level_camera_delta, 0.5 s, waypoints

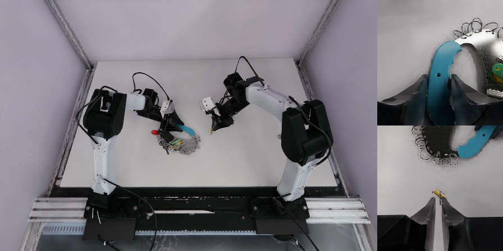R 81 748 416, -69 70 -21, -27 2 96, 3. L -61 833 469, 95 24 -21, -20 -7 -98, 28. Camera 853, -3 87 49, 100 3 0

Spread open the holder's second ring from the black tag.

R496501509503501499497 L487509508506495506472
